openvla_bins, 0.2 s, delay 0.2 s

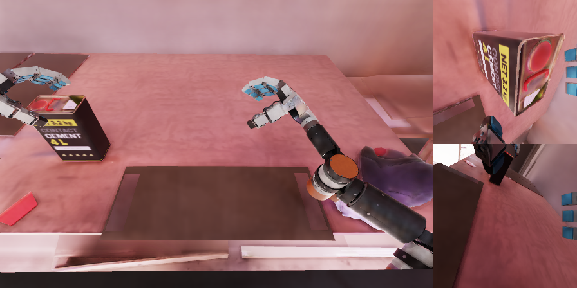R 119 -93 657, -73 48 49, -18 55 -81, 129, tips -101 -38 149, -154 -188 135, -127 -209 131, -98 -226 129. L -521 -102 629, 51 54 67, -23 -67 71, 141, tips -104 37 147, -154 200 130, -125 218 128, -93 232 128. Base. Head 0 47. Camera 642, 1 -68 -73

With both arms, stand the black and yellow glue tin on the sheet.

128 125 128 131 125 130 237 128 128 128 128 128 128 128 128 128 128 128 128 117 131 130 130 133 123 250 128 128 128 128 128 128 128 128 128 128 128 128 128 128 128 128 128
